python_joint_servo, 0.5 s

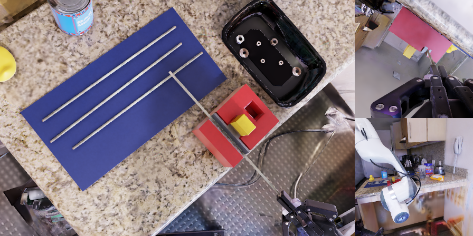R joints -26 14 -37 -151 78 77 160, 365 -140 46, 74 68 0, -55 61 -57, 6. Camera 455 200 708, 10 -19 -98, -2 -98 19
arm.servo_j([-0.462, 0.236, -0.641, -2.631, 1.357, 1.337, 2.801])
arm.gripper.move(0.006)

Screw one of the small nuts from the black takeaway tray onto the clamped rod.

arm.servo_j([-0.461, 0.233, -0.661, -2.630, 1.346, 1.338, 2.794])
arm.gripper.move(0.030)
